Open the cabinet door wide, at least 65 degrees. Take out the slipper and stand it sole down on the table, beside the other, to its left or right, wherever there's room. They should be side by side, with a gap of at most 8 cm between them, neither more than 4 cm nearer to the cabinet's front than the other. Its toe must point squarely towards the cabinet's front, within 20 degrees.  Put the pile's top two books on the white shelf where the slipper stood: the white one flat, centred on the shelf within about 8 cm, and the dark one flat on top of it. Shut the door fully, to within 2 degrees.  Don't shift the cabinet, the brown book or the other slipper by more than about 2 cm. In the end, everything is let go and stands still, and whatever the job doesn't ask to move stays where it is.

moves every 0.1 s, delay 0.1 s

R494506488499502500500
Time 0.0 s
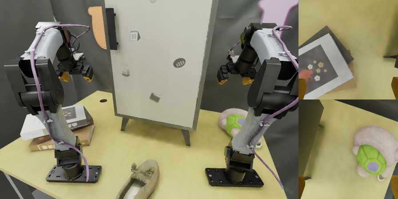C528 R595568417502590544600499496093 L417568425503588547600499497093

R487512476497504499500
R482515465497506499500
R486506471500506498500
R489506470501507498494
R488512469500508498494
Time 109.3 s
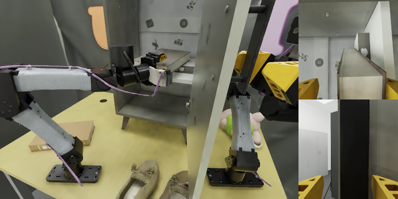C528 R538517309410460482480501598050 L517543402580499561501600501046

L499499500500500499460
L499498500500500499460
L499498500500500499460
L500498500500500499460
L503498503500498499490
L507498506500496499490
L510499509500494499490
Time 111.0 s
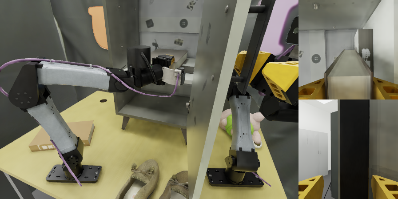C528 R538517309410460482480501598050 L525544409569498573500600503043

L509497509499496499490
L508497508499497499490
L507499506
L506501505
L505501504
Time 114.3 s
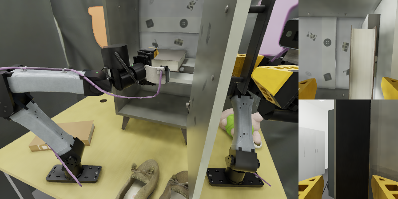C528 R535518310409461484483499599050 L505537399564491576508600505070

R501495502 L457509510502490506500
R501495502 L451512511502489507500
R501496502 L461511509501490507500
R500498501 L461510509501490507500
L460513510501489507500
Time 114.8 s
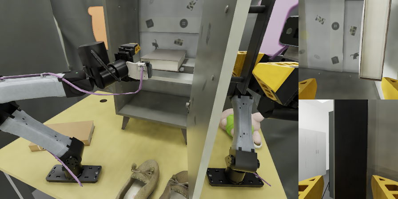C528 R535517310410460483482500598050 L491533400559486579511599509070

L453515511502488507500
L462514508501490507500
L463513508501489506500
L462515510501488507500
L456518512502486507500
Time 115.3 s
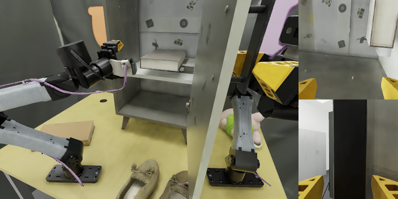C528 R535517310410460483482500598050 L475532402551481584512598515070

L466518510501488508500
L466515510501488506500
L466514511502486506500
L462518514502484506500
L460515514502484505500
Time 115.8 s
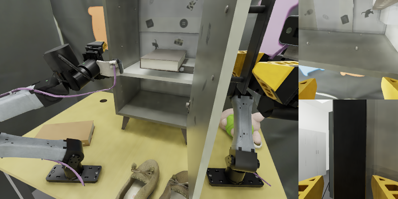C528 R535517310410460484482500598050 L457533406533477592509597521070

L459511514503483504500
L468510512503487504500
L470511511503487504500
L468508511505487502500
L471505509505489501500
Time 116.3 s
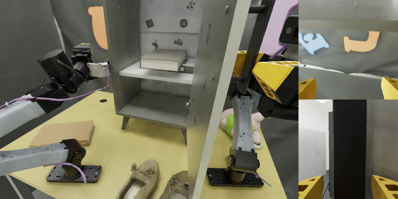C528 R535517310410460484482500598050 L440535412509473596501596527070

L468503506506489500500
L467501504507490499500
L468501503507491498500
L467502501507491498500
L471502499507493499500
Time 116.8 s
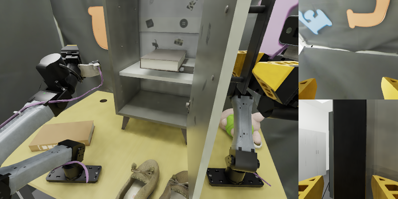C528 R535517310410460484482500598050 L424535415488467594493594533070

L471502497507493499500
L484501498506498499500
L489501497505500499500
L490502496504500499500
L486503496503497499500
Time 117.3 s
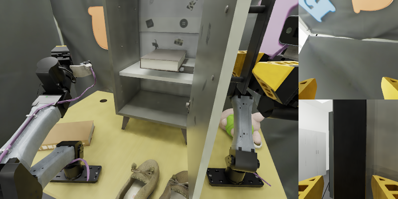C528 R535517310410460484482500598050 L414535414479461590489592537070

L487504496503497498500
L491504497503499498500
L491505497502499498500
L491505498502498499500
L491505498
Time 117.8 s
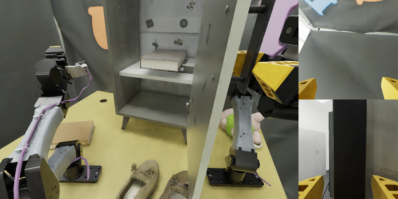C528 R535517310410460484482500598050 L409534413475459588487591539070

L491506498501498498500
L493506499
L496506500
L497507501
L497507500
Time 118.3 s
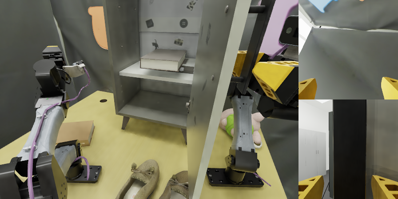C528 R535517310410460484482500598050 L407534412474458587486591540070

L497507501
L497507501
L497506500
L498503499
L500501499
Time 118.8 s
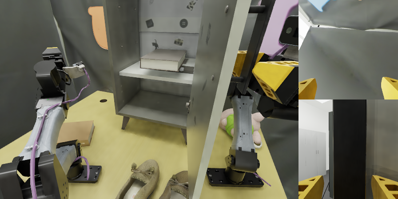C528 R535517310410460484482500598050 L406536413473459587488591539070

hold
hold
hold
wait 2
R500500500500501500460
R500500500500501500460
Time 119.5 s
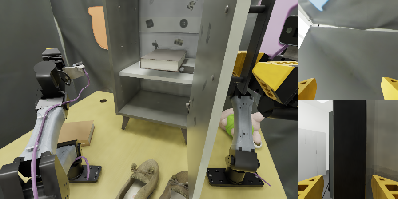C528 R535517310410460484482501598031 L406536412472459587488591540070

R500501500500501500470
R501499501501500500471
R501500501501500500471
R501500500501500500471
R485501502501506500490
R470501505501511500490
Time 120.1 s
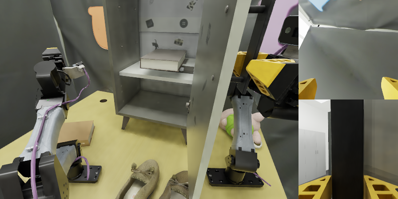C528 R535517311410460485483501598030 L407536412473459587488591540070

R458499509500516500490
R469499508500512499490
R470500509500511499490
R467502510501512499490
R460501512501515499490
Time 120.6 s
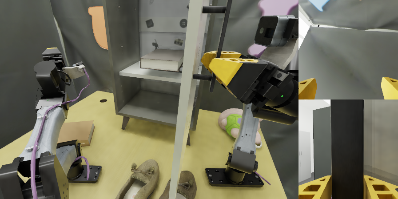C528 R520517314409460502502501600030 L406536412473459587488591540070

R470501509501511499490
R472502510501511499490
R469502513501512499490
R461502517501515499490
R470502513501511499490
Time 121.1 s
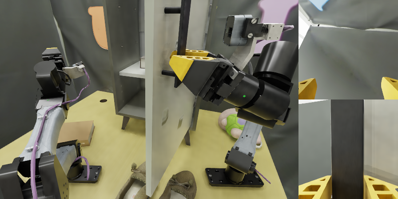C528 R506517320410460519521501598030 L406536412472459587488591540070

R473503515501511499490
R471503518501512499490
R464503523501516499490
R472503518501512499490
R475503519501512499490
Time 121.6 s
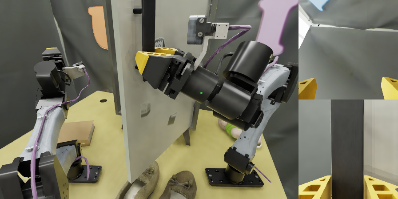C528 R493517328415460535538501592030 L406536412472459587488591540070

R474503522501513499490
R467503528501516499490
R475504522501512499490
R478504522501512499490
R477504525501513499490
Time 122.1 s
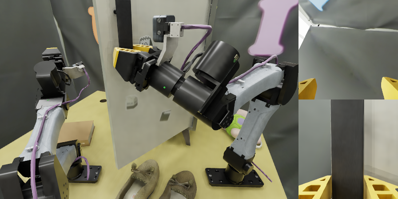C528 R484517337422460548552501586030 L406536412472459587488591540070

R471504533501516499490
R478504525501513498490
R481504525501512498490
R481504529501513498490
R476504537501517498490
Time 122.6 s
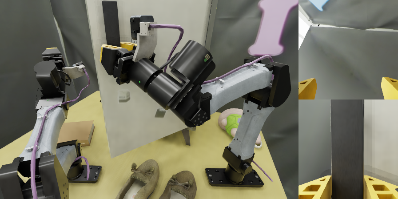C528 R476517348431460561566501575030 L406536412472459587488591540070

R482504529501513498490
R485504529501513498490
R486505531501513498490
R482505540501517498490
R486505532501514498490
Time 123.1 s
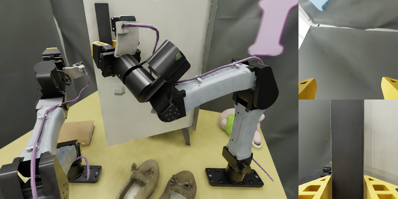C528 R469517362444460573579501561030 L406536412472459587488591540070

R489505532501513498490
R490505533501514498490
R488505542501517498490
R491505533501514498490
R494505532500513498490
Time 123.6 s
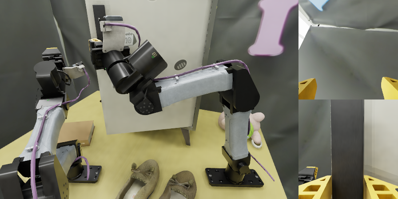C528 R464517377459460582589501545030 L406536412472459587488591540070

R495504534500514498490
R495503543500517498490
R496504534500514498490
R499502531500513498490
R501501533500514498490
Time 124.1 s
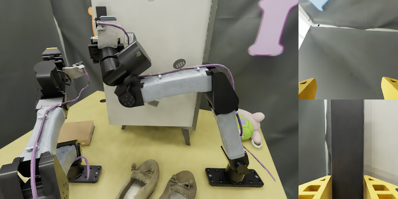C528 R463517390473460587595501530030 L406536412472459587488591540070

R501500542500517498490
R501500531500513498490
R502499524500510498490
R504499522500509498490
R504498523500510498490
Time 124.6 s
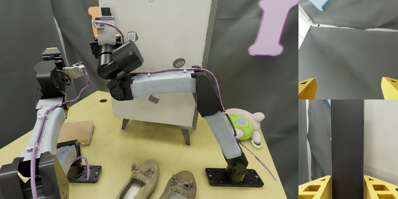C528 R464517404488461591599501514030 L406536412472459587488591540070

R503498522501510498490
R504497519501509498490
R505497518501508498490
R503497510501505499490
R502497504501503499490
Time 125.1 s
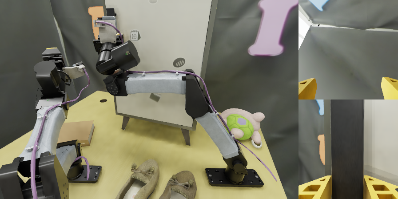C528 R466517413499461592600501501030 L406536412472459587488591540070

R501496500
R500496499
R500497499501501498531
R500496499501501498531
R499497499501500499527
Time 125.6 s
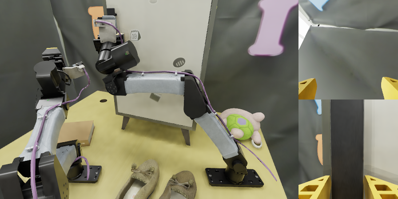C528 R467516413500461592600500500059 L406536412472459587488591540070

R496502499
R494506500
R495506500
R495506501
R494506491
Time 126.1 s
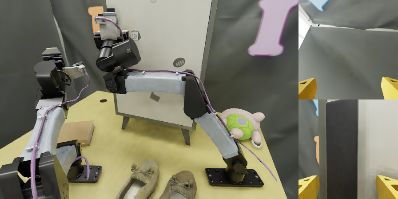C528 R467515413500460592600500500060 L406536412472459587488591540070

R494506481
R494506474
R494506472
R497504476
R503500486
